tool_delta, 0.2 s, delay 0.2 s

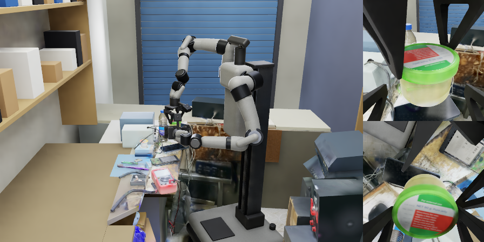R -36 665 1832, 0 100 0, -67 0 -74, 70. L -33 702 1806, -14 6 99, 99 0 14, 89. Camera 866, 0 34 94, 100 0 0

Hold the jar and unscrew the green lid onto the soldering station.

R500500500500500500485 L502499513500500501500
